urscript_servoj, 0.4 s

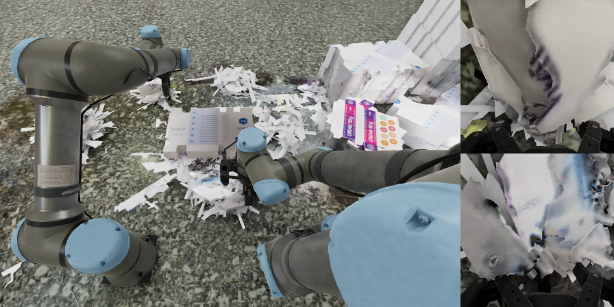R joints 108 -98 151 -142 -91 -72, 220 -84 6, 0 0 -100, 100 -1 0, 88. L joints 80 -41 68 -116 -92 -108, 777 281 4, -1 0 -100, 99 14 -1, 88. Camera -117 -14 744, 57 -1 -82, -2 -100 0
servoj([1.8826, -1.7073, 2.6383, -2.4781, -1.5880, -1.2564]) # right
rq_move(0) # right
servoj([1.3932, -0.7170, 1.1859, -2.0236, -1.6013, -1.8933]) # left
rq_move(0) # left

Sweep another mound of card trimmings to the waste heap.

servoj([1.9724, -1.6454, 2.5884, -2.4899, -1.5843, -1.1664]) # right
servoj([1.4282, -0.7291, 1.2040, -2.0323, -1.5986, -1.8584]) # left
